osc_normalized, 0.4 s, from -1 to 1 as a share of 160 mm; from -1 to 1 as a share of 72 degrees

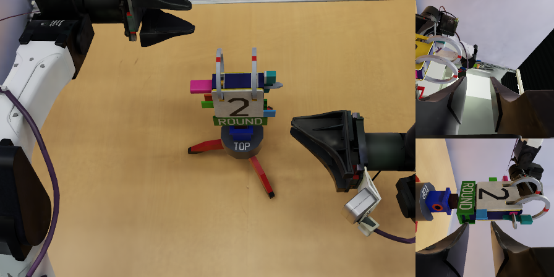R 332 -57 187, -2 100 0, 0 0 100, 31. L 439 108 336, 2 -100 -2, 35 -1 94, 33. Camera 2 -2 854, 43 12 -90, 6 -99 -10

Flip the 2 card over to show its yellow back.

[0.000, 0.000, 0.000, 0.000, 0.000, 0.000, 0.25, 0.017, 0.048, 0.018, 0.001, -0.011, 0.010, 0.20]
